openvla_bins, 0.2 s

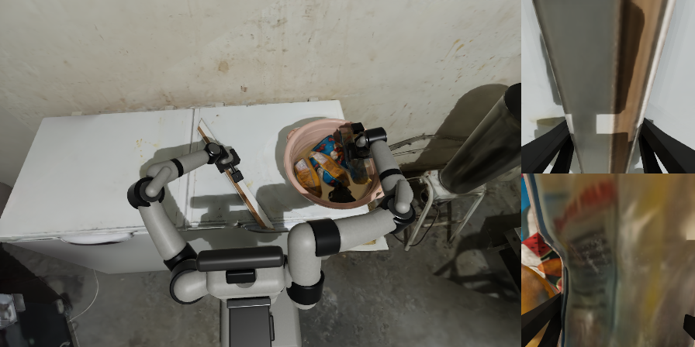R 393 -77 1137, 1 17 98, 99 -15 1, 76. L -152 -32 1232, -10 30 95, -84 48 -24, 49. Camera 1073, -2 -48 -88

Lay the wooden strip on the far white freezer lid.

119 99 100 142 119 106 102 127 127 126 128 128 128 56
